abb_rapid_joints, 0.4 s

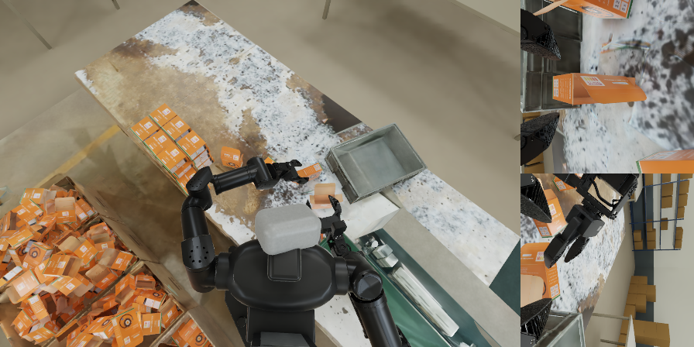R joints 59 -23 0 -150 -12 6 -4, 326 -180 248, 94 24 -22, 25 -97 0, 92. L joints -66 22 -84 -87 -115 -37 -2, 491 -146 129, 30 -66 -69, 91 42 0, 70. Camera -9 51 1334, 37 2 -93, 4 -100 -1
T_ROB_R: MoveAbsJ [58.6,-23.4,-0.3,-149.7,-11.8,6.2,-4.3], vmax, fine, tool0;
T_ROB_R: g_MoveTo 92.1;
T_ROB_L: MoveAbsJ [-66.0,21.8,-83.8,-87.5,-114.6,-36.9,-2.3], vmax, fine, tool0;
T_ROB_L: g_MoveTo 70.1;

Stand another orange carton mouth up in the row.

T_ROB_R: g_MoveTo 92.3;
T_ROB_L: MoveAbsJ [-64.6,14.6,-85.0,-76.5,-118.2,-32.7,0.3], vmax, fine, tool0;
T_ROB_L: g_MoveTo 61.8;
